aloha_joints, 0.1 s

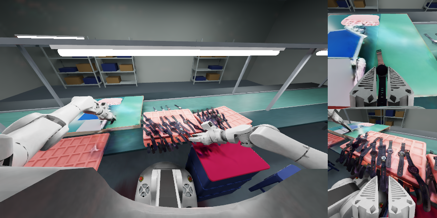R joints -101 -64 -3 -124 51 -43 11, 234 -194 107, 54 45 -71, 64 -77 0, 38. L joints 39 46 32 -51 -53 52 -1, 459 520 89, 58 9 -81, 15 -99 0, 41. Base. Camera -231 25 669, 84 0 -55, 0 -100 1
[0.681, 0.803, 0.564, -0.893, -0.928, 0.899, -0.013, 0.34, -1.761, -1.123, -0.044, -2.171, 0.882, -0.746, 0.197, 0.31, 0.000, 0.000, 0.000]

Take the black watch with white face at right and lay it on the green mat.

[0.681, 0.794, 0.572, -0.873, -0.919, 0.884, -0.023, 0.25, -1.747, -1.115, -0.068, -2.160, 0.869, -0.740, 0.196, 0.33, 0.000, 0.000, 0.000]
